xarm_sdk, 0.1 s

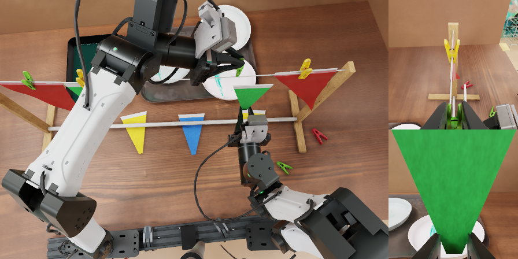R 320 -154 181, 100 -2 -2, -2 -100 3, 21. L 345 -104 386, 1 -94 -33, -100 -1 0, 12. Camera 50 -6 853, 32 -2 -95, -5 -100 0
right.set_servo_cartesian([319.6, -154.3, 181.2, 121.0, -88.1, 58.0])
right.set_gripper_position(190)
left.set_servo_cartesian([345.1, -104.1, 386.3, 179.5, -70.9, -88.8])
left.set_gripper_position(109)

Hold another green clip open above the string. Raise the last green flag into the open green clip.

right.set_servo_cartesian([319.9, -154.7, 182.6, 114.7, -88.3, 64.2])
right.set_gripper_position(97)
left.set_servo_cartesian([344.3, -106.0, 384.1, 179.6, -71.2, -89.4])
left.set_gripper_position(0)
